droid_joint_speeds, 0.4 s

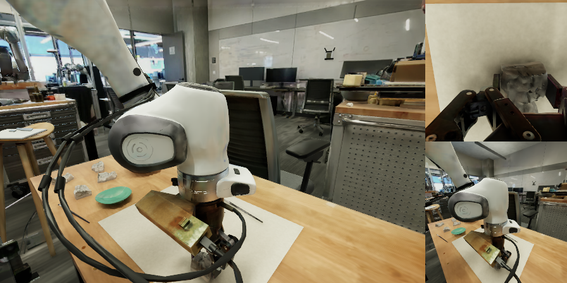R joints -5 27 -19 -131 21 155 -42, 469 -233 23, -1 0 -100, -1 100 0, 49. Camera 240 -468 387, 70 64 -31, 67 -74 -2

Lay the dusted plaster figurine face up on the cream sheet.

[0.02, 0.00, -0.02, 0.01, 0.00, -0.01, 0.02, 0.23]
